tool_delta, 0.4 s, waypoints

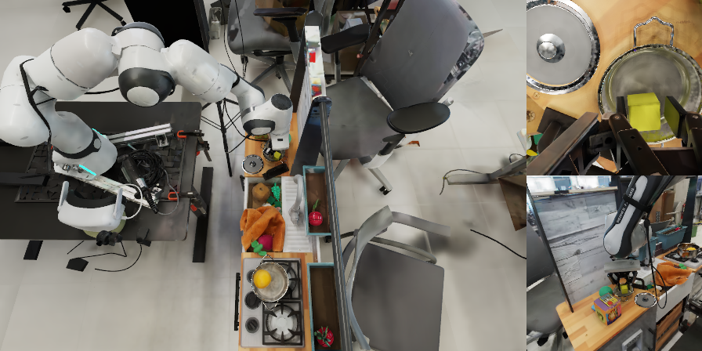R 49 1057 572, -3 100 -1, 63 3 78, 43. Camera 1096, 0 92 40, 100 0 0

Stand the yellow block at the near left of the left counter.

R495506519497498500499
